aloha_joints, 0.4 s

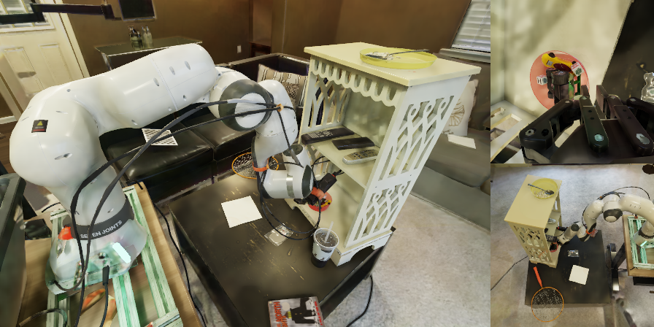R joints -5 73 -3 -85 -47 186 -52, 706 0 165, 42 1 -91, -90 -9 -42, 14. Camera 82 -498 900, 42 70 -58, 85 -52 -1
[-0.083, 1.279, -0.049, -1.484, -0.823, 3.251, -0.906, 0.16]

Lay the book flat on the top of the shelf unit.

[0.103, 1.091, -0.257, -1.808, -0.771, 3.297, -0.638, 0.17]
